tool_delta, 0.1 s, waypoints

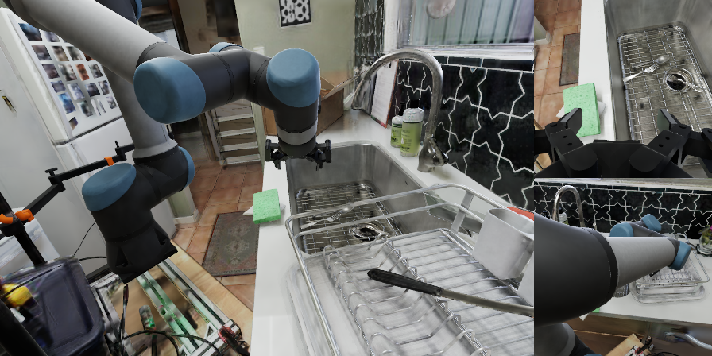R 40 260 580, 2 78 63, 98 10 -15, 85. Camera 435, -6 44 90, 99 14 0

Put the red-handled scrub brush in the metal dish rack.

R526557450498488509501
